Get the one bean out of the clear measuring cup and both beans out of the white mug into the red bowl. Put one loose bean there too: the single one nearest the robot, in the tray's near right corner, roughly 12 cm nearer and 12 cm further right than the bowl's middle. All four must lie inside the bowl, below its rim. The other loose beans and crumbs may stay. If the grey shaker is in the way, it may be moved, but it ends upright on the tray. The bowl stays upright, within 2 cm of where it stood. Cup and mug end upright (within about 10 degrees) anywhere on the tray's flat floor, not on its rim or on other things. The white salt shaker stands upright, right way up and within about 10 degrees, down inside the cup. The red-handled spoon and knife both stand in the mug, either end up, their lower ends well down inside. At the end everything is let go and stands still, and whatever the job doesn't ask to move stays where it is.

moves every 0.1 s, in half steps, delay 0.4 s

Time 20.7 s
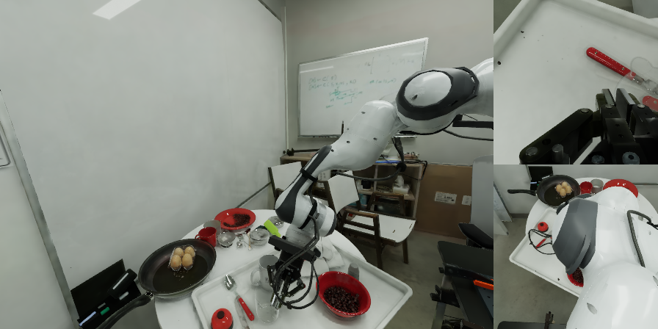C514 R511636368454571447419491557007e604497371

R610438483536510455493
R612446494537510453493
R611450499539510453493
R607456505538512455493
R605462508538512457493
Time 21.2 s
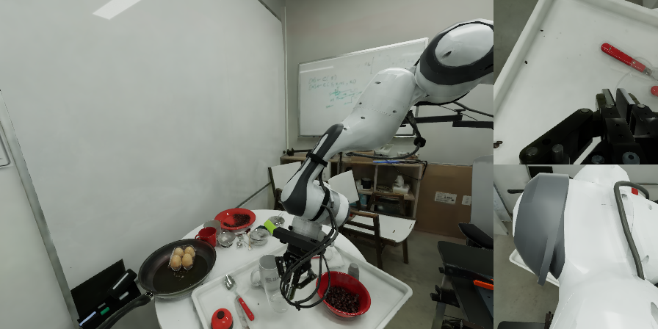C514 R521626365463583459420495560007e605480361

R602468510538512457493
R602474512538512457493
R599480513538514459493
R597484513536514459493
R596492513535514461493
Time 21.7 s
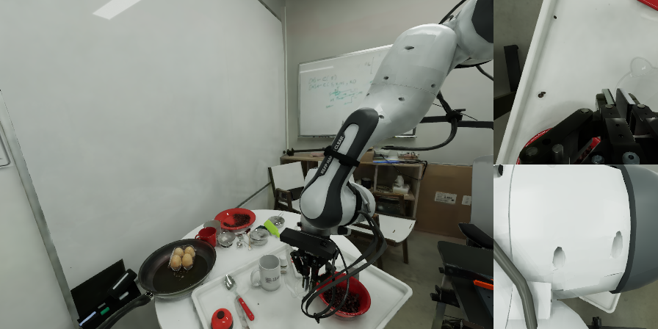C514 R537621366487597482423502564007e602467341

R597496513534512458493
R597504517534512456493
R596512521536512457493
R591518526538512455493
R586522529538512455493
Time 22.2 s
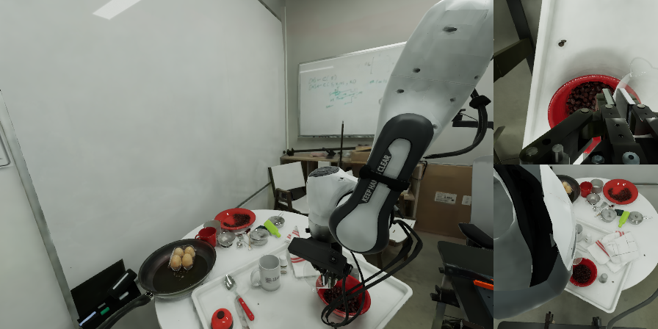C514 R552620369511599505429504570007e598464323

R578528535540512456493
R567530541543512454493
R553532546542510456493
R541532548540508458493
R528524543532506466493
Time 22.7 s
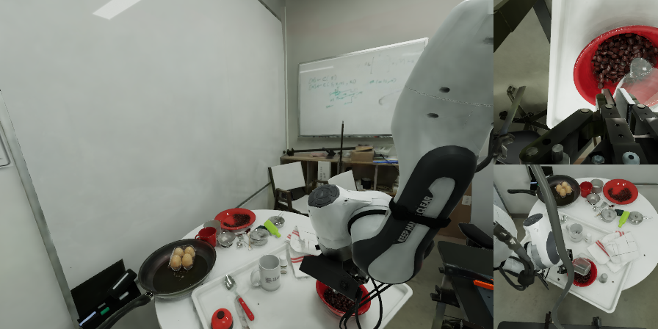C514 R568623370535591523435506576007e592470307

R520520541532506466493
R517512536530504468493
R513508534527504469493
R508502528522502476493
R503498523522502472493
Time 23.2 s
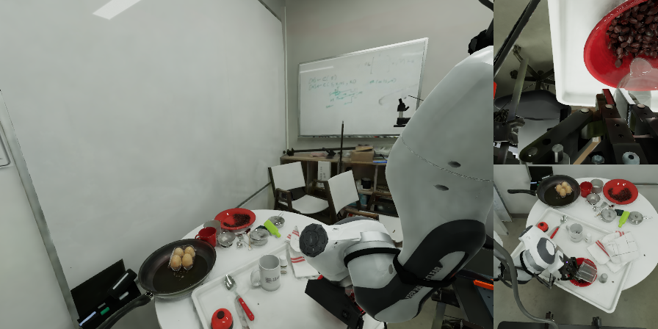C514 R577630374555575536441504581007e583486296

R502494519524502466493
R495490513527500461493
R490490510527498459493
R488492508527498459493
R489494506527498461493
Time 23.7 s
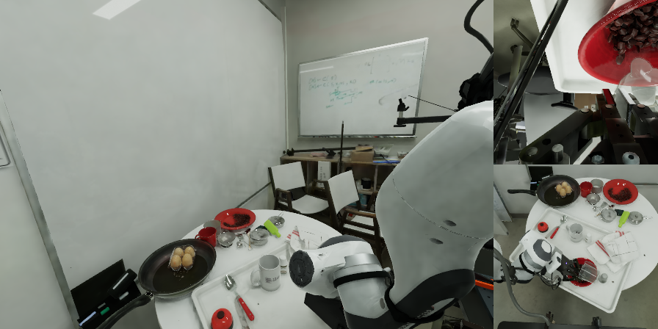C514 R579634377566562543444503583007e579499292

R490494508524498464493
R492494508521498470493
R494492509517498479493
R496490509514500485493
R498488508508500490493
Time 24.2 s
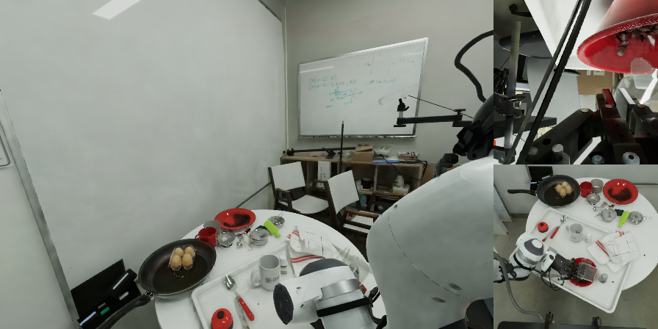C514 R578633377577541549445505583007e577512289

R499484506508500492493
R501484506506500493493
R503482507506500493493
R503488505505502495493
R502494502
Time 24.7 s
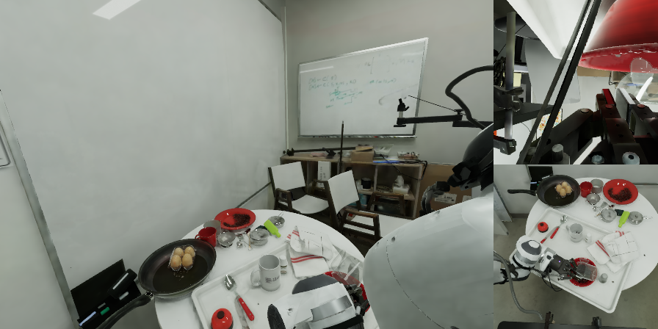C514 R577634377580532551444505583007e577520288

hold
hold
R502504498
R503502497
hold
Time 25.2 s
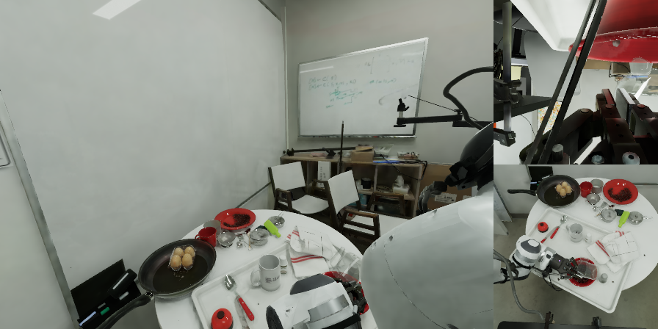C514 R577632378581528552445504583007e576520289

hold
hold
hold
R494494501496500507493
R485492501493500515493
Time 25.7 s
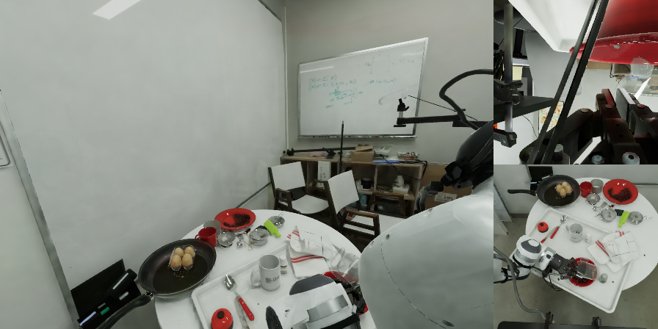C514 R577633378581528552445504583007e576520290

R473486502486500528493
R465480503479500540493
R463472500473502547493
R466466495469504550493
R467466491464504554493
R468466489462504553493
R470466489461502555493
R468466489463502555493
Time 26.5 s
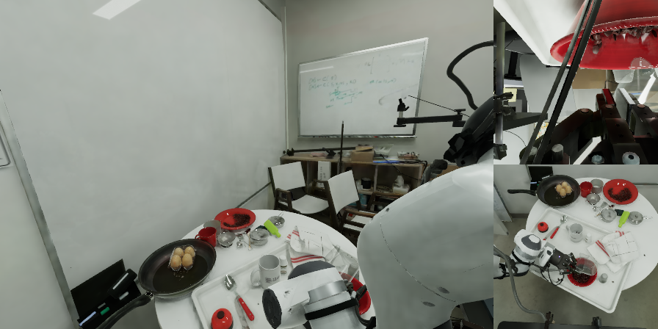C514 R570631380574543552443500582007e577512291

R468466487463502555493
R466466486465500556493
R465466484465500556493
R463468482465500556493
R463468480463500555493
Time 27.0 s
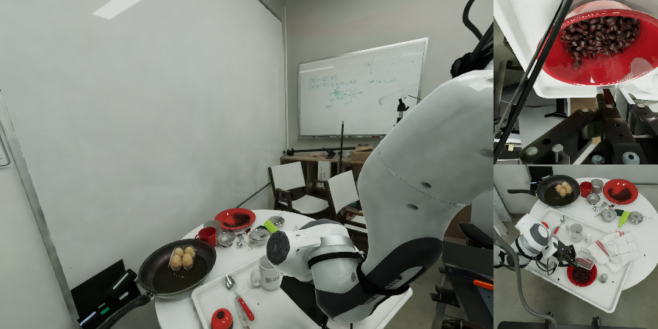C514 R562627381557571541444497583007e580492298

R461466481465500556493
R462466486467500556493
R462466488470498555493
R465466490472498555493
R467468493472498553493
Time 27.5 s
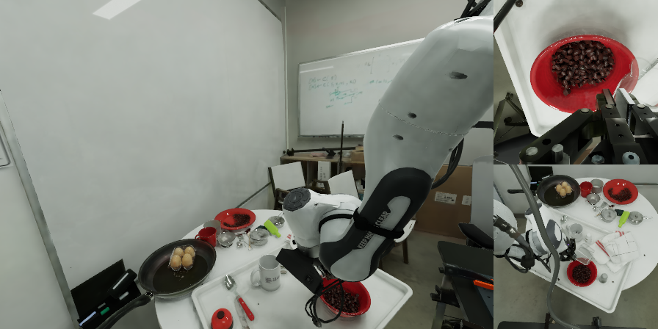C514 R553624381531591525446495584007e587477310

R470470498474500554493
R471472502476500552493
R476480505478500553493
R480486506479500551493
R484498507479500549493
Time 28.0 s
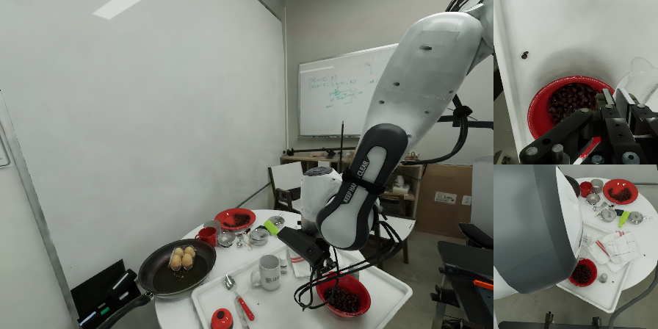C514 R544621379500600506448495585007e597468330

R486512507479502549493
R488534508480502547493
R487550505478504546493
R485572505478504544493
R481586504477506542493
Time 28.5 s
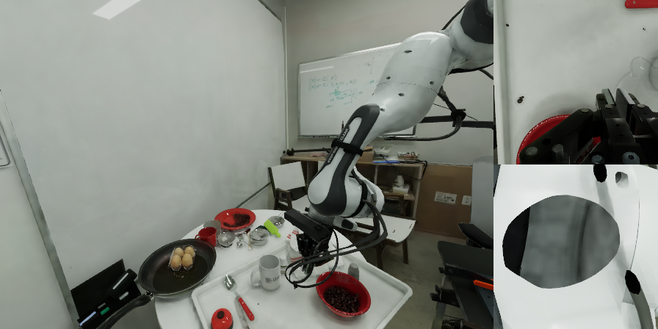C514 R536617379467594488450493586007e613468356

R482576500483506529493
R482576498489506522493
R483570492493504515493
R486564489496502509493
R492556490497502505493
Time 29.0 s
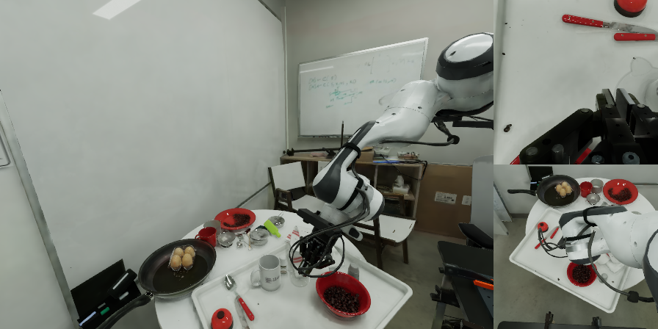C514 R535622381443578475451492587007e637486383

R498550491
R504546491
R508544490
R511546488
R513544488
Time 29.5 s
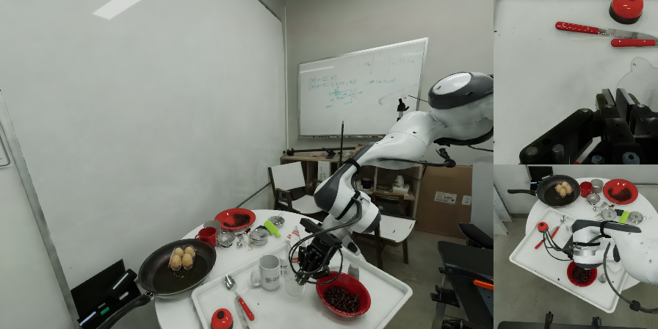C514 R532630382434570472454492588007e645504391

R515544489
R517546487
R519544488501500494493
R521540488501500494493
R521538488501500494493
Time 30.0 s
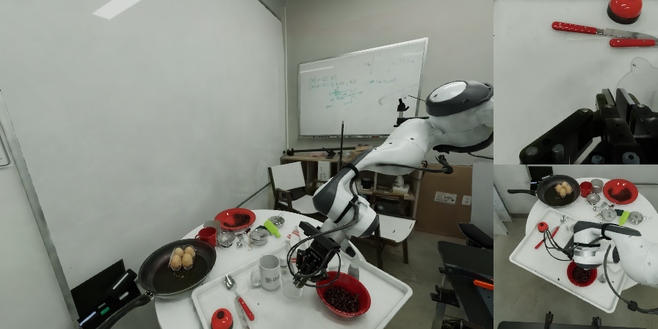C514 R530633382432568472454491589007e646509392

R521536486502500492493
R521534486502500492529
R522532484502500492529
R519528486502498492528
R515522487501498494519
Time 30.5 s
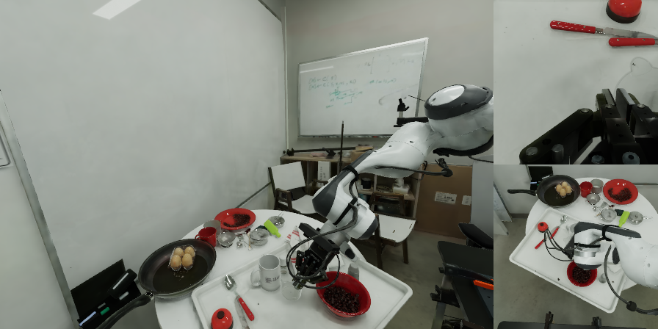C514 R530634382432567472455491589007e646511392

R508512490501498496510
R503502495
hold
R502496500
R502496500
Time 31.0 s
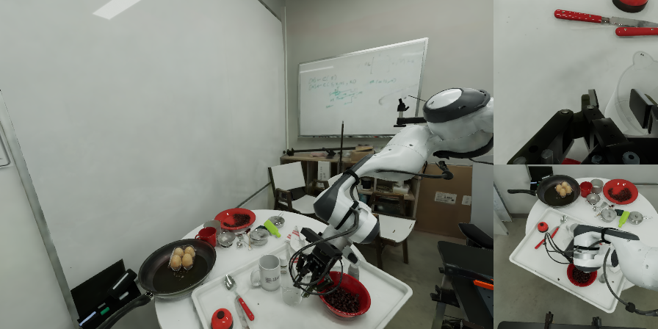C514 R532639381433569472455492589035e646513393

R502496500
R502496500
R502496500
R502496500
R502496500
R502496500
R502496500
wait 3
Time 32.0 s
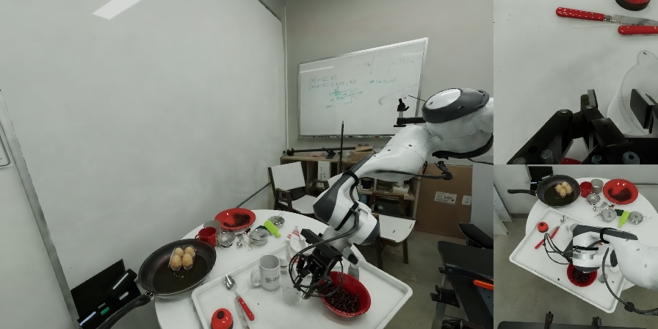C514 R532639380434570472454492589036e645513393

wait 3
R504494501
R508488502
R515474505
R523460509
R526444514
R525432516498502502500
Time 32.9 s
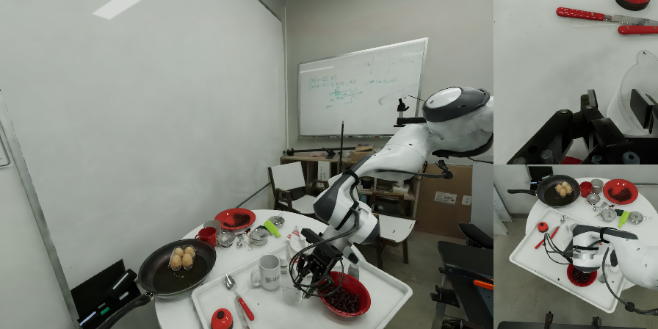C514 R532638380434570473454492588036e645512392

R517426524498506502500
R509424533496510501500
R494434546494514501500
R484444556494518501500
R469458567492524500500
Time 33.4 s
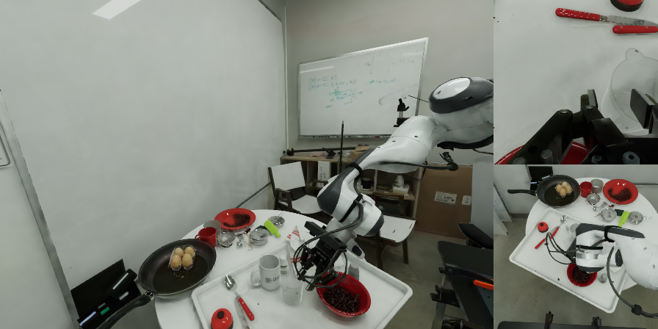C514 R536633383434571474455491589036e648506392

R457470577492530500500
R445482582491534502500
R437494584491536502500
R431504583492538500500
R430514577492538500500
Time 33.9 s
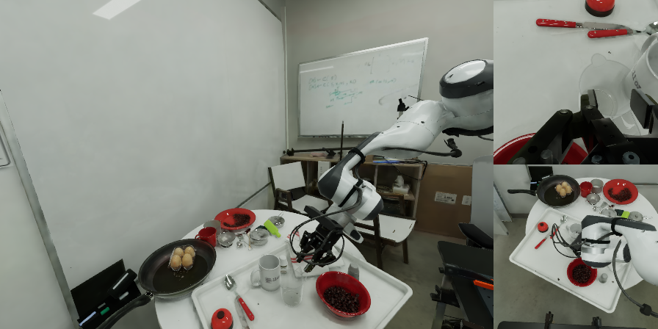C514 R536623392433571479463492593036e650497390

R439520563494532501500
R445522554494530501500
R454524549493528503500
R459522546493526503500
R464520543495524503500
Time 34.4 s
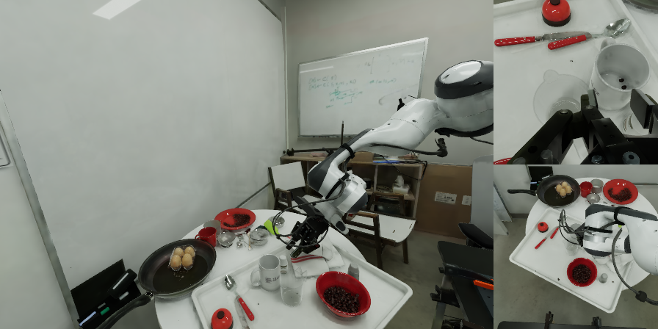C514 R529620405430571489480496598036e645498390

R472520537496520501500
R472518533496520501500
R475518531496518501500
R475518531496518501500
R475520529496518501500
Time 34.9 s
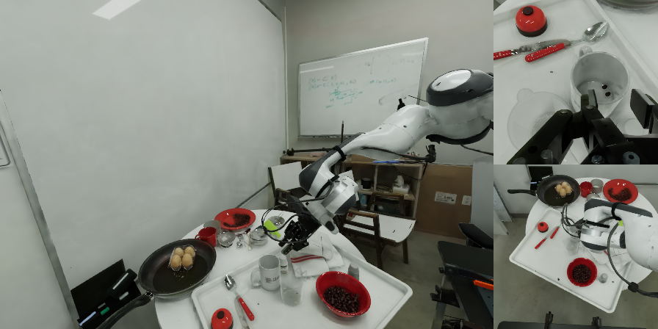C514 R523621411429571495491498600036e641503390

R480520528496518501500
R483520523496514501500
R488520518496512501500
R490518516496512501500
R493518515498510500500
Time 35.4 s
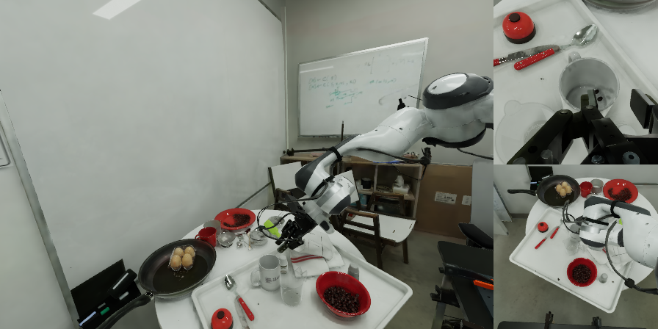C514 R520621414429571498496498600036e639505390

R493518515498510500500
R492516510498508502500
R492512507498506502500
R495506505
R499500504
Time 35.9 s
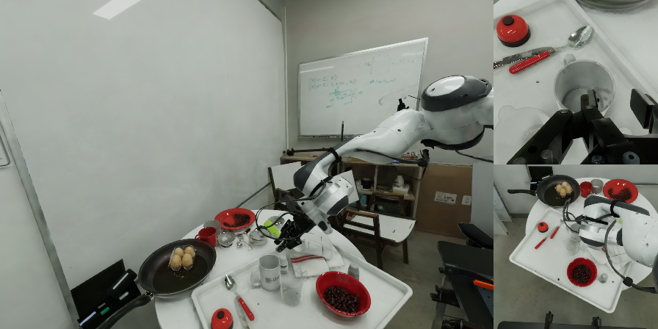C514 R519622415429571500499499600036e638507391

R500496502
R500494500
R502496498
R502498498
R504498499
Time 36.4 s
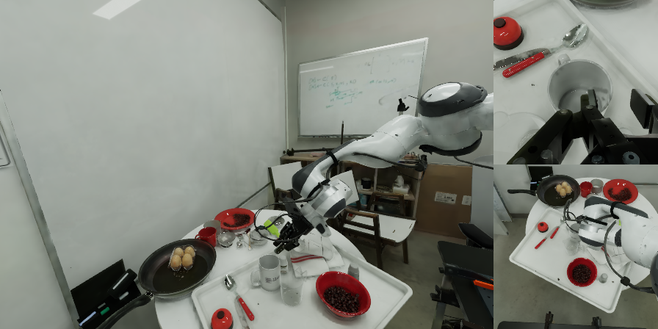C514 R518625416429570501503501600036e638510391

R504498499
R504498499
R504500499
R505500497
R505500497
R505500497
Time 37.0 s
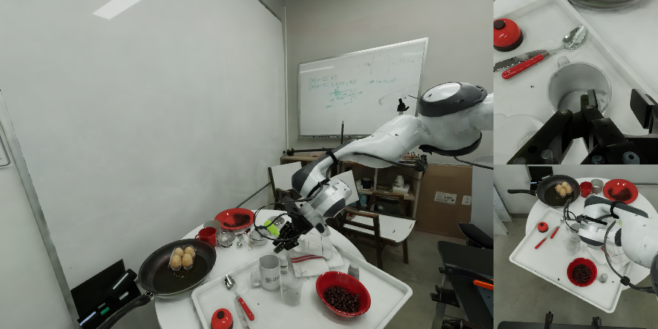C514 R518624417429570502503500600036e638510391

R505500497
R505500497
R505500497
R504500499
hold
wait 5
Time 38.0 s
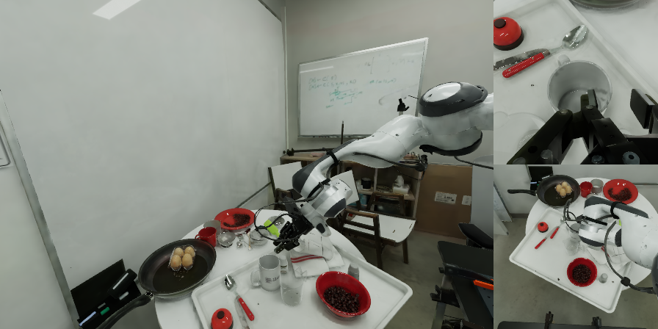C514 R518624417429570502502500600036e638510391

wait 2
R490508498
R482516500
R469530501
R456544505
R449550509
R445554510
R448554511
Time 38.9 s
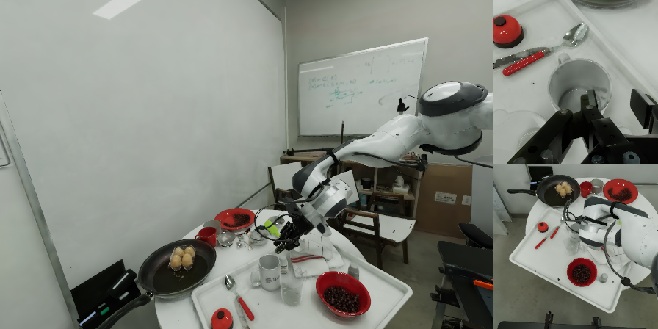C514 R518625416429571501502500600036e637510391

R452552512
R461548512
R466542513
R475534511
R481528510
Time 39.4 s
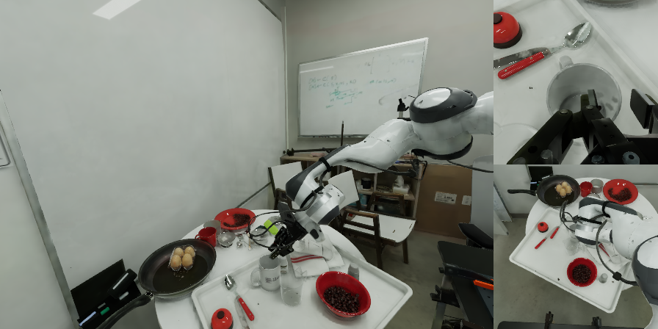C514 R512630416430571501501500600036e630513389

R486524509
R488522508
R489522506
R491520502
R494516501500500502492
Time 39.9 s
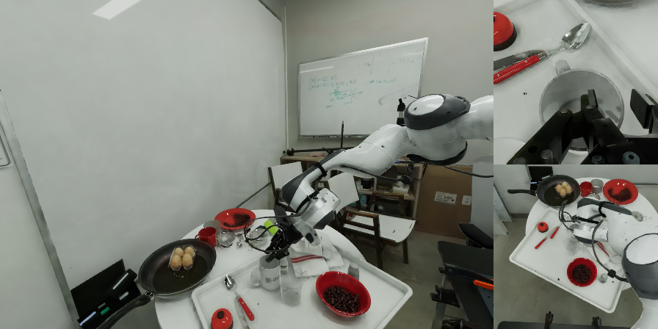C514 R509633416430571501501499600036e627517388

R494508501500500500492
R496502501502500500466
R500496502502500500472
R502494500502498500475
R502494500502498500485
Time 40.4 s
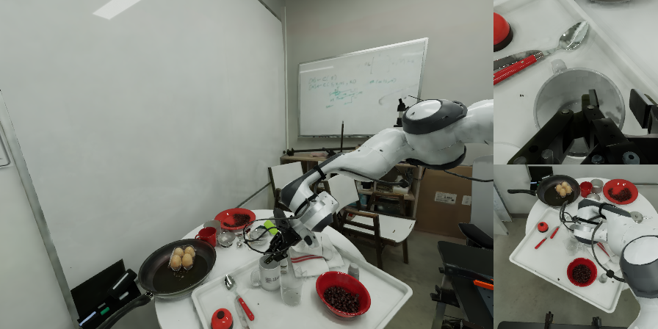C514 R508636417429570501502501600031e626520388

R502496498500500500490
R502496498500500500490
R502484498500500500490
R502472498
R496450501500500498490
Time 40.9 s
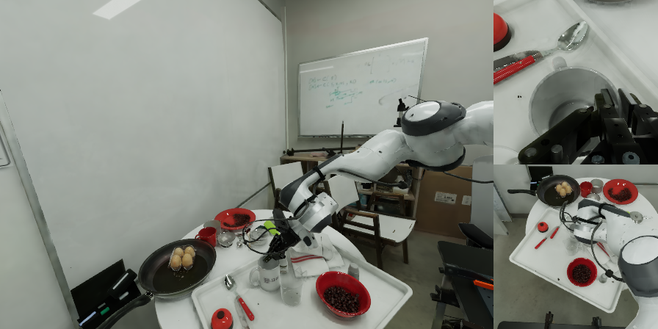C514 R507637417429570501502500600010e625520388

R491426502
R489402502502498492490
R488388499503496486490
R499386496505492477490
R511386496509490469490
R532392493511490459490
R551398493514490454490
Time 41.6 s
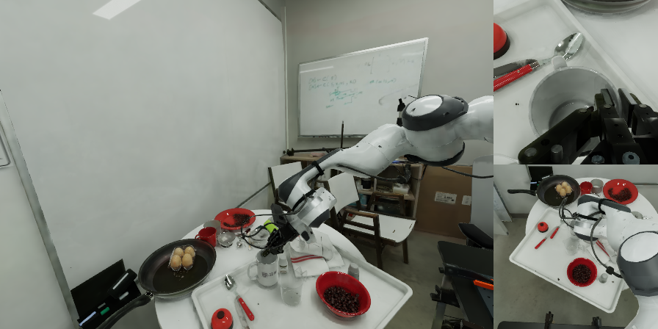C514 R505630419429570502501498600010e623514386

R570414487517488449490
R582428481518488447490
R594448471518488447490
R602462465517488449490
R606474455517488449490
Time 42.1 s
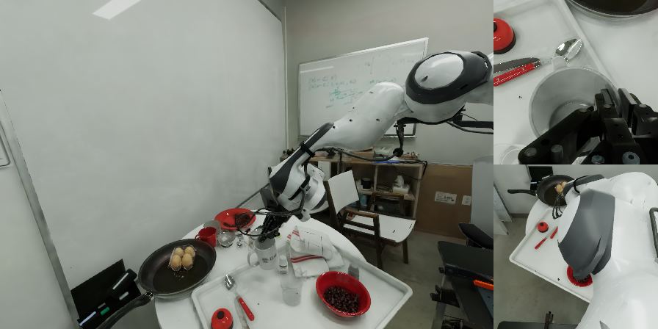C514 R505615420443582503491490599010e608490371

R607480452517488449490
R608486448517486450490
R604488445517486450490
R602494444516486452490
R600498446518486453490
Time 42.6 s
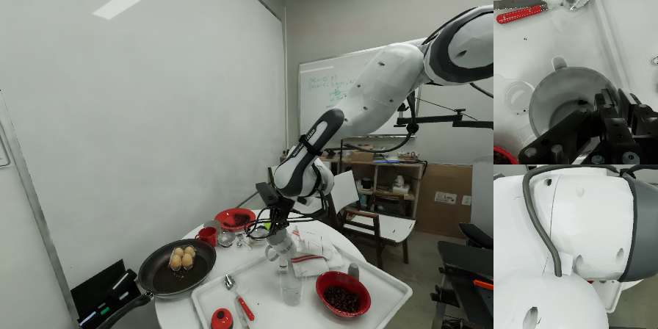C514 R517608418471595511476482595010e598476349

R597502447518484453490
R595506449518484453490
R595512451518482453490
R592518454521482451490
R589524460521482451490
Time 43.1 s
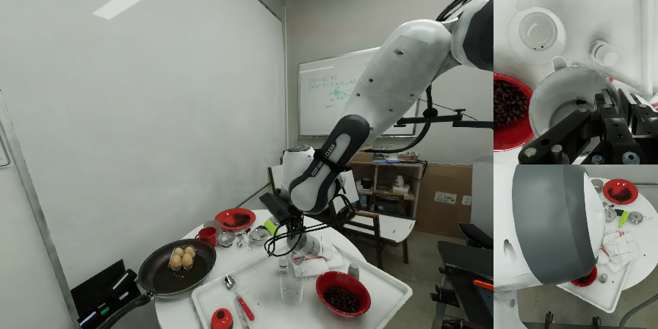C514 R534609411500598521460480590010e593472332

R586528463523480450490
R581532468523480450490
R575534473523480450490
R567540482523480450490
R560542488525480450490
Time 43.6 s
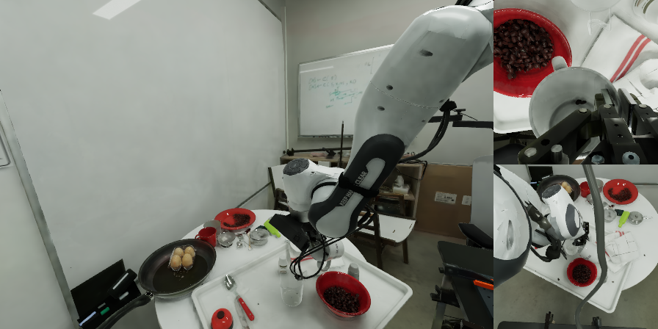C514 R550612402525591533445485582010e589473317

R541528499520484463490
R528526504520484463490
R521524509520486463490
R512516511517490469490
R507516508523490468490
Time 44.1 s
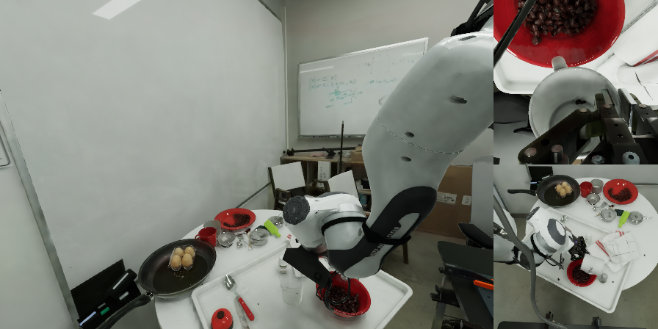C514 R563620395545576547433493574010e583484303

R501518504526492467490
R500512502522494472490
R494514499525494471490
R493514496527496469490
R494512499524496475490
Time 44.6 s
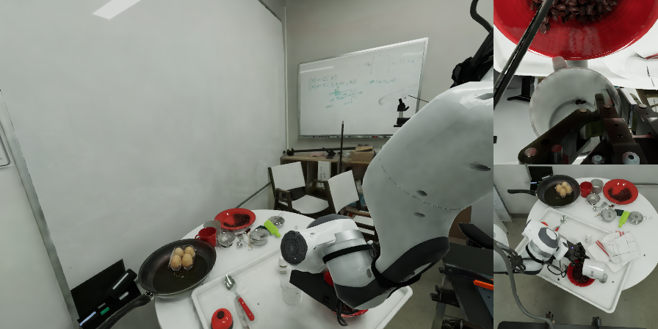C514 R567625395555561557428498570010e579496295

R492514498526496473490
R494514499527496471490
R496510499522498474490
R496512499520498476490
R496512499519498478490
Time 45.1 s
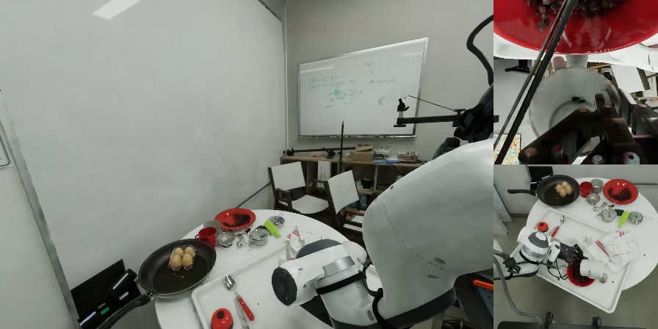C514 R566627394561544565427499569010e577509289

R500508500514498483490
R500506500509498488490
R504502501504498491490
R506498499504498491490
R506496499502500492490
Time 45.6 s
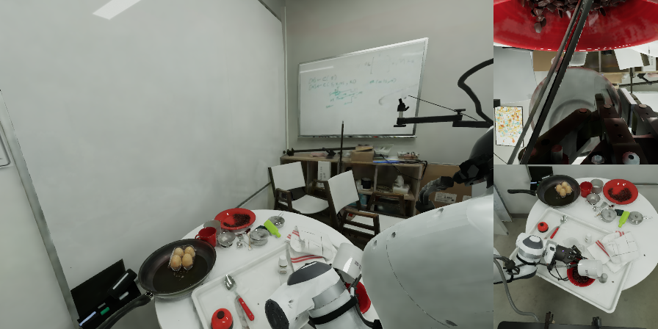C514 R565628393565529570427499569010e577520288

R508496500502500492490
R507500497501500494490
R507504497
R504506499
R502504500
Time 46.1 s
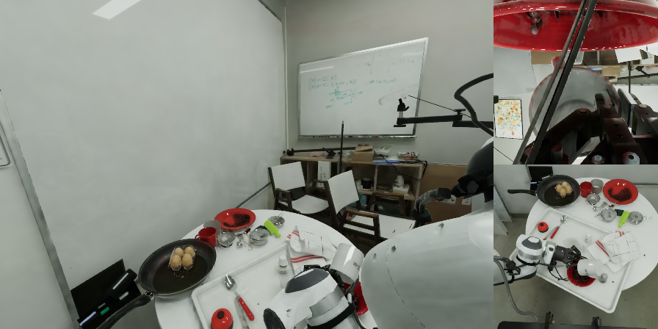C514 R564629393566525571427499568010e577524287

hold
hold
hold
hold
hold
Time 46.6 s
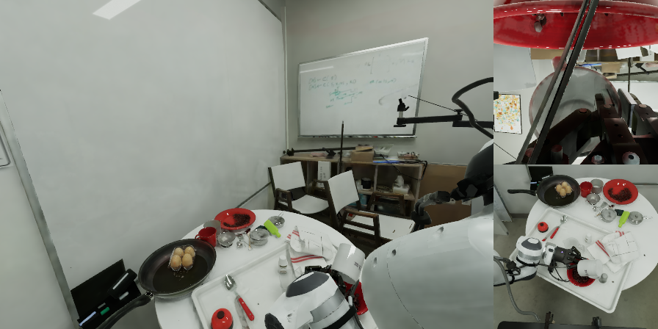C514 R565629393566523572426500568010e577524288

hold
R495494493493498505490
R488488487486498507490
R478478479474496515490
R469472471463494521490
R469466465452494524490
R472462461447494527490
R476464458443494528490
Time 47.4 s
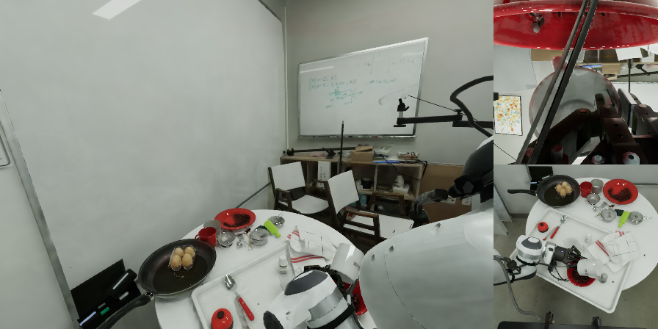C514 R564629393566524571426500568010e577522288

R481470455440494530490
R482478449440494530490
R483484445440494532490
R481486445440494532490
R477486444442494532490
